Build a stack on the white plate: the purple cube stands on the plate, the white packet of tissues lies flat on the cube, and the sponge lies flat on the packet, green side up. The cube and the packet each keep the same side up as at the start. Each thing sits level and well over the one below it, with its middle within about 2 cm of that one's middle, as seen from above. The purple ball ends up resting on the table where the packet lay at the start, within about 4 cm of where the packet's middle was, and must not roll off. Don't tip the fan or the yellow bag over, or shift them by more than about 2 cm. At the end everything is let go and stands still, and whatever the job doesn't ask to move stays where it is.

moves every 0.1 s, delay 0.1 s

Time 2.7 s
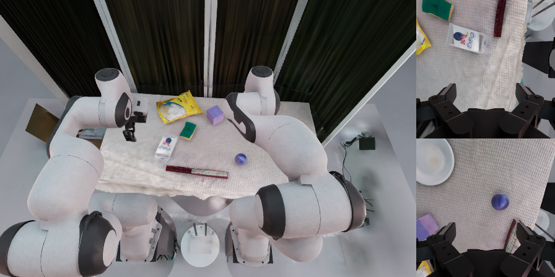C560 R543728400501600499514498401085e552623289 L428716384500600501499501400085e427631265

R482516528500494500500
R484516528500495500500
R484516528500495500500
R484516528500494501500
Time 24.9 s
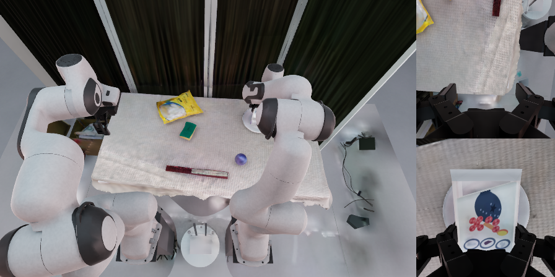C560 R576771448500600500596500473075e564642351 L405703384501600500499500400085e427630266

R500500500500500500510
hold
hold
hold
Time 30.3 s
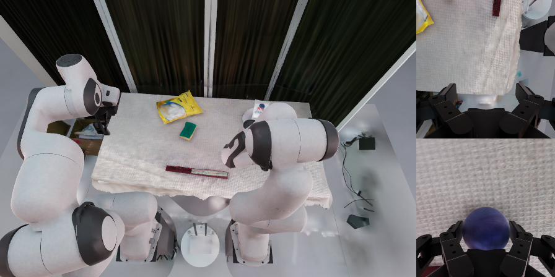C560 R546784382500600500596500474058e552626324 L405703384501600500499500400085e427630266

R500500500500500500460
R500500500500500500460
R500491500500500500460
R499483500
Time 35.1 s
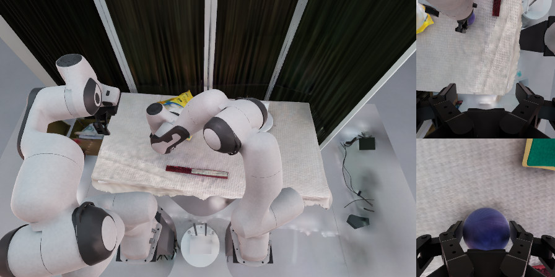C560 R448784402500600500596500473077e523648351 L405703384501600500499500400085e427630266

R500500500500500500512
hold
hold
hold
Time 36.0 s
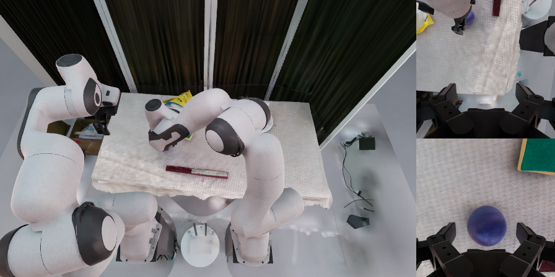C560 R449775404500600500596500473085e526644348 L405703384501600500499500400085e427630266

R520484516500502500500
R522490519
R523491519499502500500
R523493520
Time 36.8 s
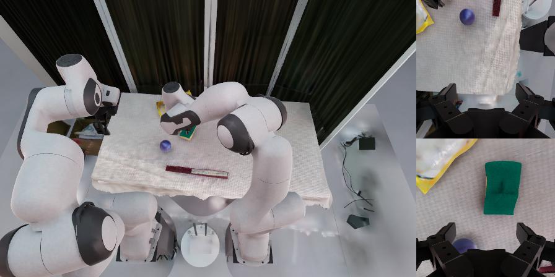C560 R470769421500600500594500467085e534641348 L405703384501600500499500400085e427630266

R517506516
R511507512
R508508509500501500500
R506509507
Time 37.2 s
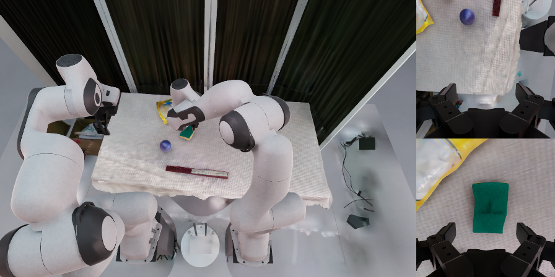C560 R475772425501600500594499466085e536642350 L405703384501600500499500400085e427630266

R505509505
R504507505500501501500
R503504504
R502506503
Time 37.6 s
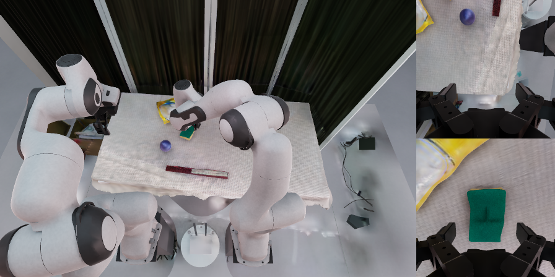C560 R477775427500600500593500464085e536644352 L405703384501600500499500400085e427630266

R500507502
R500508502
R501506502500501499500
R501503501
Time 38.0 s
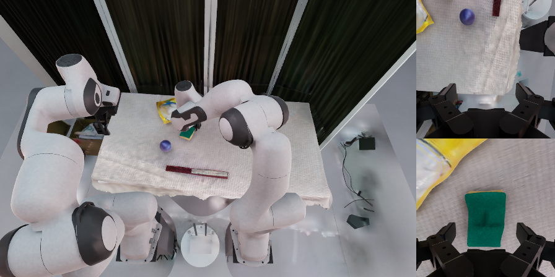C560 R477778427500600499593500464085e536645353 L405703384501600500499500400085e427630266

hold
hold
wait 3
R500507500500501500500
R499513500500502500500
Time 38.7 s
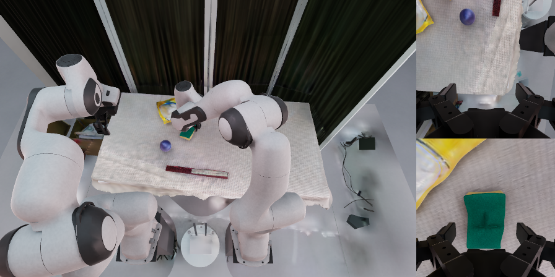C560 R477779427501600499593499463085e535646354 L405703384501600500499500400085e427630266

R499515501
R499512501
R500507501
R499508501
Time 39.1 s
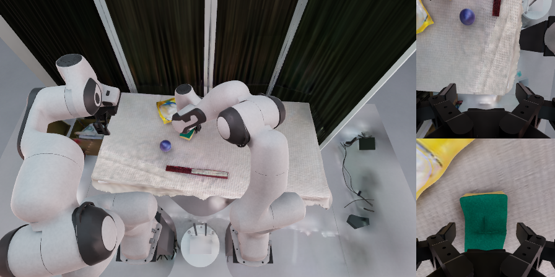C560 R477783427501600499592499462085e535648356 L405703384501600500499500400085e427630266

R499509501
R499507501
R499506501501501501460
R499506500501501501460
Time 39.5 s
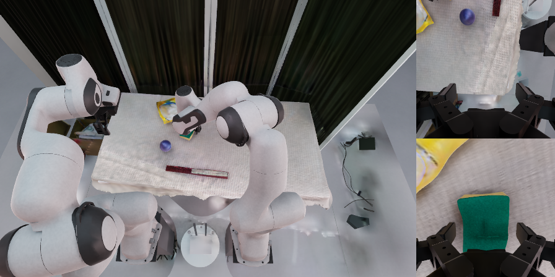C560 R477786427500600500592500461077e534650357 L405703384501600500499500400085e427630266

R500505500500500500460
R500502500500500500460
R499499501500500500460
R500500500500500500460
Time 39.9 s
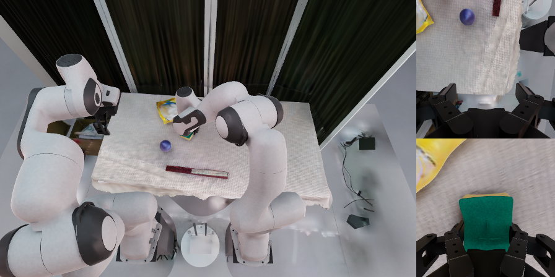C560 R477787427500600500592500461050e534650357 L405703384501600500499500400085e427630266

R500501499500500500460
R500501500500500500460
R500501500500500500460
R500492500
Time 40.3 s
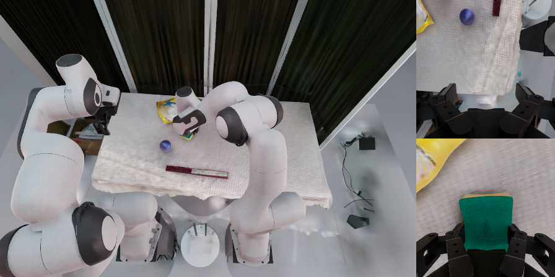C560 R477787427500600500592500461050e534649356 L405703384501600500499500400085e427630266

R500483500
R507470501500499500490
R513464501
R524466504499499500490
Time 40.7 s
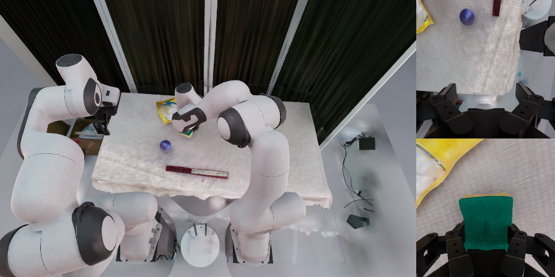C560 R481775429501600501592499462050e537644352 L405703384501600500499500400085e427630266

R529470505499498501490
R530476505
R529480504
R528483504499498500490
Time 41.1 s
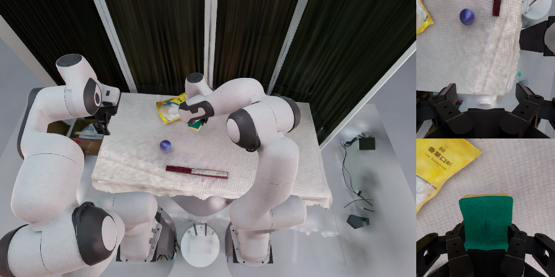C560 R493766431500600500593500464050e543638346 L405703384501600500499500400085e427630266

R529484506
R532486507
R532487506
R531488505500498500490
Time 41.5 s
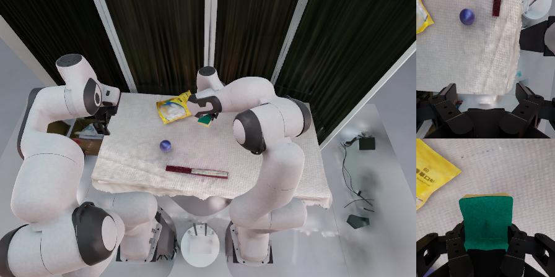C560 R507760434500600500594500465050e547635342 L405703384501600500499500400085e427630266

R531488506
R532490507
R533491507499499501490
R533492507
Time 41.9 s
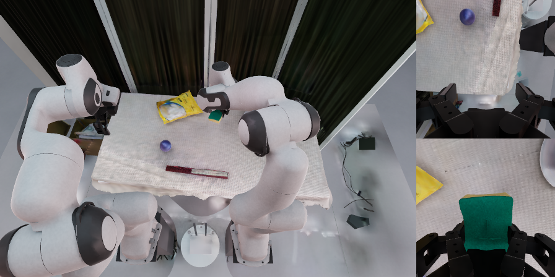C560 R521756437500600500594500466050e550633339 L405703384501600500499500400085e427630266

R532492507500498500490
R532493507
R532493507
R534494508499498501490
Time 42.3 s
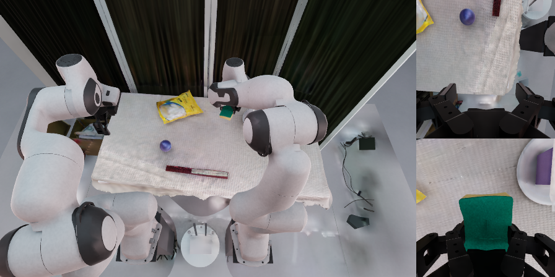C560 R535753440501600500595499468050e553632338 L405703384501600500499500400085e427630266

R533494508
R533496508
R532498508
R532499509500498500490
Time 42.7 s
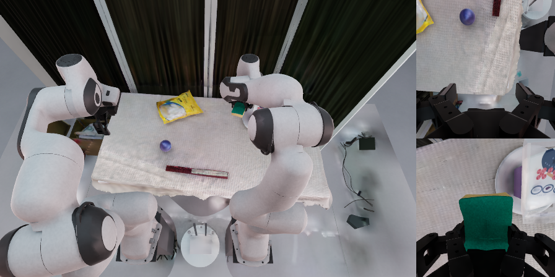C560 R550752442500600500595500469050e557633338 L405703384501600500499500400085e427630266

R532500509
R533501509
R533502509499498500490
R533505509
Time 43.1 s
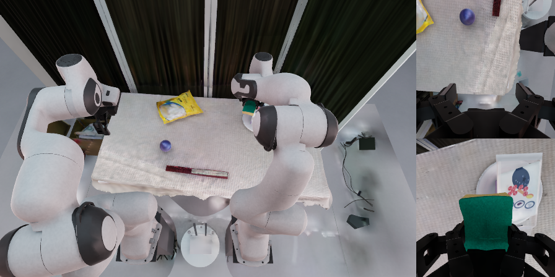C560 R562752445501600500596499471050e560634340 L405703384501600500499500400085e427630266

R530506509
R518505505
R513507504500499501490
R511509504
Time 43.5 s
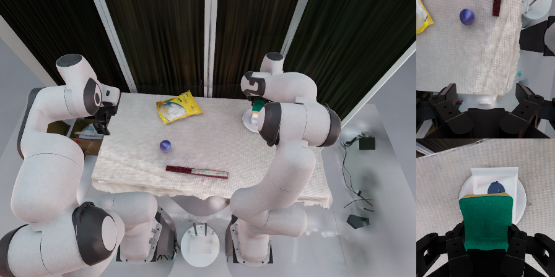C560 R571755447500600499596500472050e564636343 L405703384501600500499500400085e427630266

R515511505501499500490
R510507504
R502505501
R500506500
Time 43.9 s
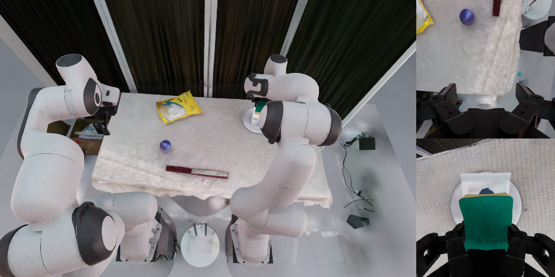C560 R576758448500600500596500472050e565638345 L405703384501600500499500400085e427630266

R501509501
R502509501
R501505501
R501504501
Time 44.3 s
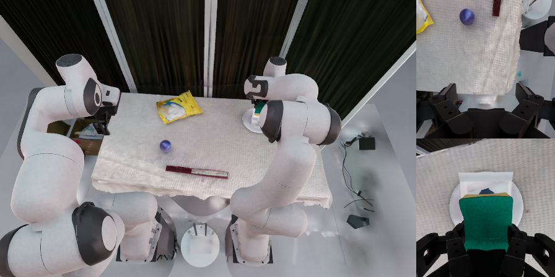C560 R576761448500600500596500472050e566639346 L405703384501600500499500400085e427630266

R501506500
R500505500
R500503500500499500534
R500500501500499500534
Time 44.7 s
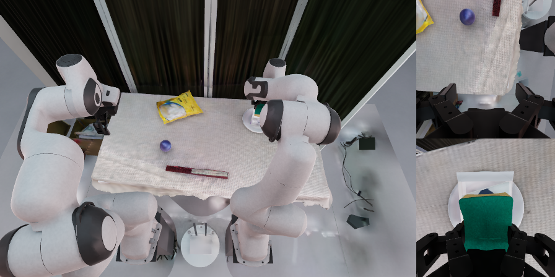C560 R576763448500600500596500473050e566639347 L405703384501600500499500400085e427630266

R500500500500499500534
R500500500500500500527
R500500500500500500519
R500500500500500500511
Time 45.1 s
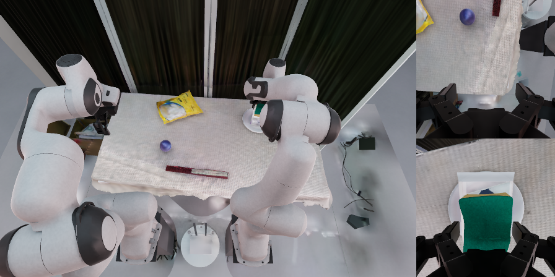C560 R576763448500600500596500473083e566639347 L405703384501600500499500400085e427630266

hold
hold
hold
R500491500
R500483500
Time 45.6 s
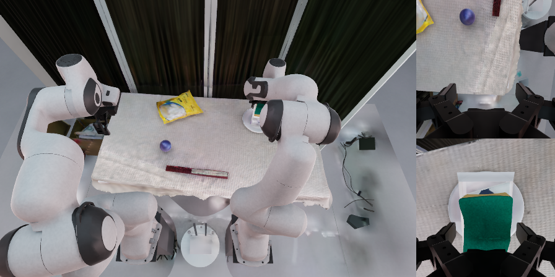C560 R576761448501600500596500473084e565638345 L405703384501600500499500400085e427630266

R500472500
R499468499
R499468499
R499469498
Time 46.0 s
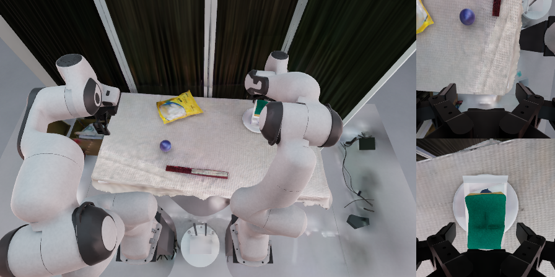C560 R576750448501600500596499473084e564636342 L405703384501600500499500400085e427630266

R499472499
R499475499
R499486499
R500496499
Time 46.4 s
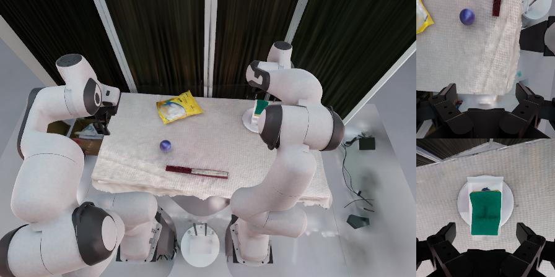C560 R576740448501600500596499473084e563633338 L405703384501600500499500400085e427630266

R500502499
hold
hold
hold
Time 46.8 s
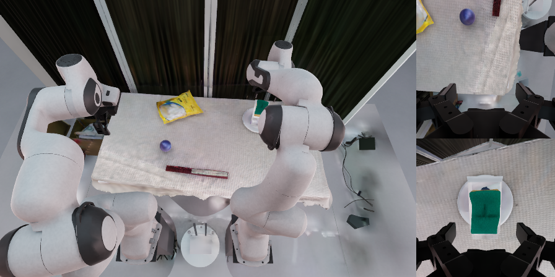C560 R576741448501600500596499473084e563633338 L405703384501600500499500400085e427630266

hold
hold
hold
hold
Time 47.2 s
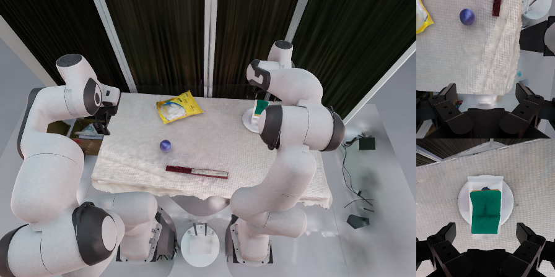C560 R576741448500600500596500473084e563633338 L405703384501600500499500400085e427630266

hold
hold
hold
hold
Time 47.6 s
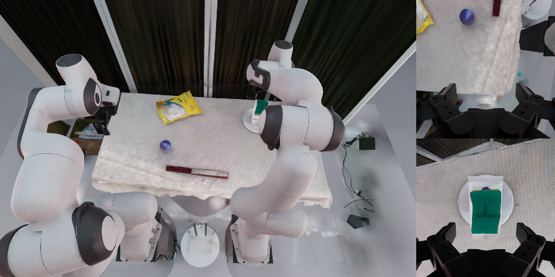C560 R576741448500600500596500473084e563633338 L405703384501600500499500400085e427630266

hold
hold
hold
hold
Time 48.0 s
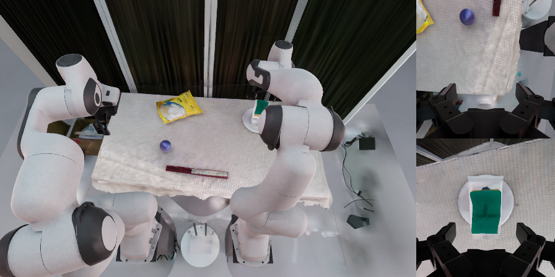C560 R576741448500600500596500473084e563633338 L405703384501600500499500400085e427630266

done
